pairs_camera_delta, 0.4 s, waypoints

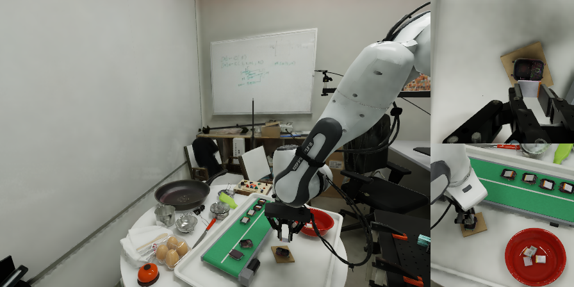R 253 338 774, 7 96 28, -93 -4 38, 26. Camera 604, -4 -97 -24

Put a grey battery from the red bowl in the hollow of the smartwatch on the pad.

position x=-4 y=+6 z=+4 rotation rx=+1.1 ry=+0.8 rz=+0.7 grip=-26
